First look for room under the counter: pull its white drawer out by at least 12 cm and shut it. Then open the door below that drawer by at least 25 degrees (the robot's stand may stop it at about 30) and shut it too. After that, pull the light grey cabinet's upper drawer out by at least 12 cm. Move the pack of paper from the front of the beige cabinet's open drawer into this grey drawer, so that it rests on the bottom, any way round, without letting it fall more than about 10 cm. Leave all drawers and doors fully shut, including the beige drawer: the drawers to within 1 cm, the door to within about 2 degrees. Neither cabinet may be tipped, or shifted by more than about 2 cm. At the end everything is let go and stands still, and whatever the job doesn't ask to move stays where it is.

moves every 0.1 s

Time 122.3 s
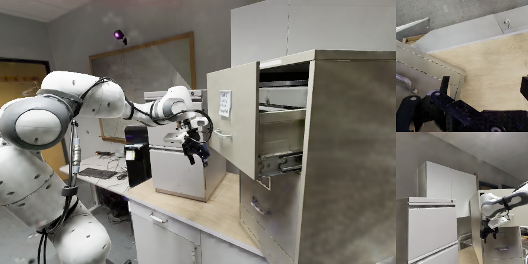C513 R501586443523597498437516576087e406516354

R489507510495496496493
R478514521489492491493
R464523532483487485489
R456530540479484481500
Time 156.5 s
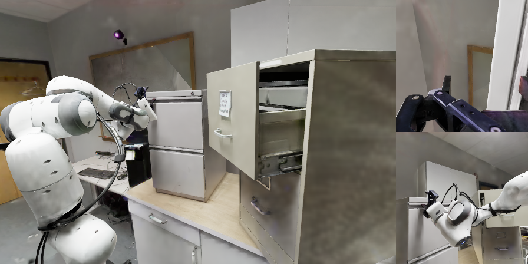C513 R435502533534443575526582551084e406516369

R492483484506499500500
R491490482504499500500
R490496477503499501500
R489500473
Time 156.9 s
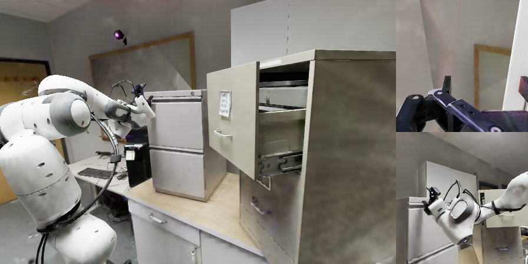C513 R432499530533441573527581553084e404516366

R486502466
R485502460e474505463
R482502452e469508455
R480503445
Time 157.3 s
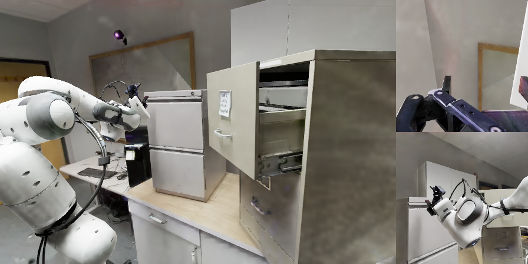C513 R427498519533440573527580554084e398517356

R478503438
R476503432
R474503427
R472502424
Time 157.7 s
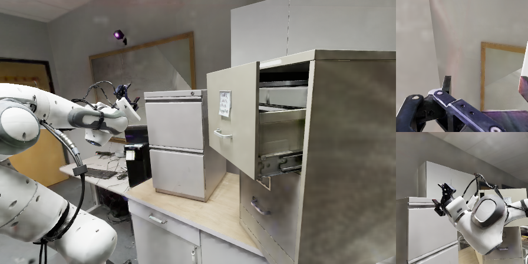C513 R418499502533440573527580554084e389523339

R473502423
R475502423
R478501427
R480501432
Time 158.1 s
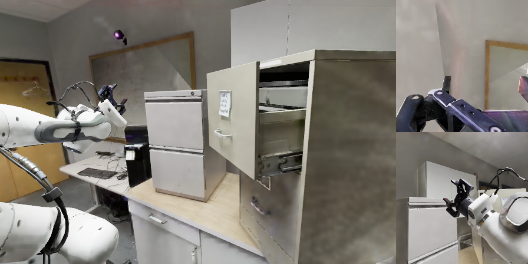C513 R409499483532440573526580554084e383534320

R484502442
R487503451
R493507465498501503500
R496509476495501504500
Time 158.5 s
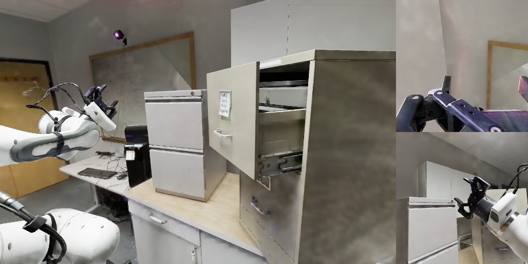C513 R405501469533440573526580554084e381546308

R499511486491500506500
R500512492489500507500e514507486
R501509495489500507500
R500507496490499507500
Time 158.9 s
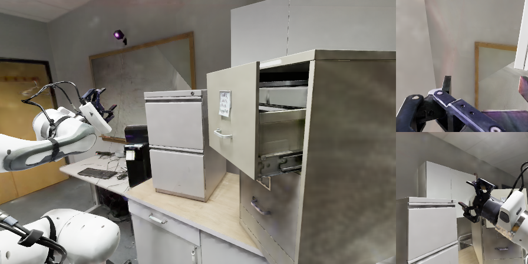C513 R405505467536449578523586546084e381550303

R493508484492499506500
R485510471494499504500
R490509465497502505500
R498508462499504505500
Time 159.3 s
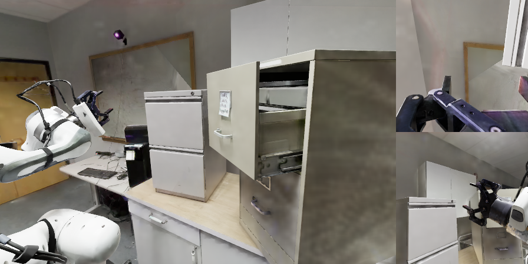C513 R402509461540456581519590539084e380557299

R521504465500511508491
R539500469499517510491
R562497471497525513486
R579494471495530514494e488502506
